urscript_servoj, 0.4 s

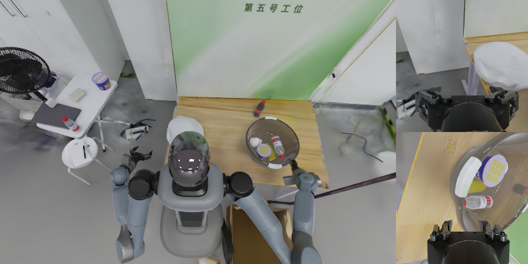R joints -146 55 103 119 -41 26 -29, 211 -624 190, 60 -23 -77, 78 35 51, 57. L joints 108 -80 -73 -135 -15 34 44, 305 328 143, 79 -23 -57, -26 -96 2, 103. Camera -176 -24 1310, 47 0 -88, 3 -100 2
servoj([-2.5505, 0.9530, 1.8052, 2.0715, -0.7214, 0.4534, -0.5074]) # right
rq_move(114) # right
servoj([1.8895, -1.3990, -1.2668, -2.3531, -0.2601, 0.5882, 0.7652]) # left
rq_move(0) # left

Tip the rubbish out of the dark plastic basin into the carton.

servoj([-2.5696, 0.9521, 1.8029, 2.0759, -0.7341, 0.4524, -0.5042]) # right
rq_move(117) # right
